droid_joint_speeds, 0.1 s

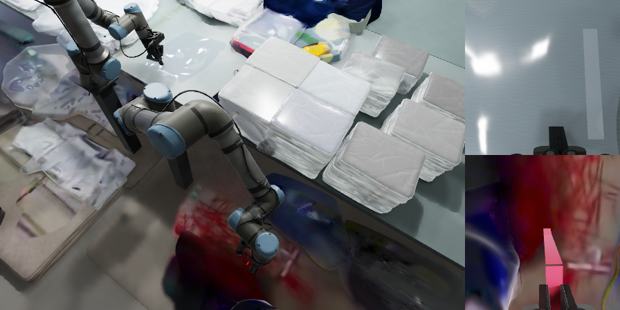R joints -191 -145 -74 -50 90 -197, -282 -967 654, 0 0 -100, 100 9 0, 13. L joints -88 -84 -152 -31 71 85, 293 40 764, 4 -34 -94, -99 -11 0, 0. Camera -503 -935 1834, 43 25 -87, 56 -83 4

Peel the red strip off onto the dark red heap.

[-0.11, -0.32, -0.13, 0.48, 0.00, -0.12, 1.00, 0.00, 0.00, 0.00, 0.00, 0.00, 0.00, 1.00]
